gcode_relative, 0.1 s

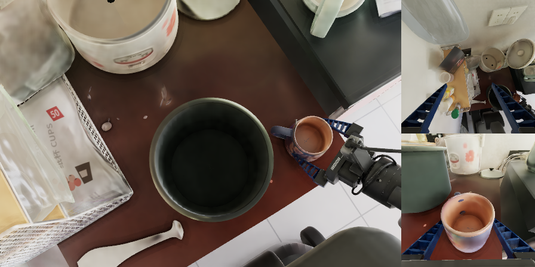R 237 -295 42, 86 35 -37, 37 -93 0, 96. L 530 214 687, 55 -10 -83, -16 -99 1, 101. Camera 208 13 1126, 15 -10 -98, -53 -85 0

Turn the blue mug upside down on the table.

T1 G91 G1 X-0.1 Y0.2 Z18.6 A0.0 B-0.2 C0.1 S91.7
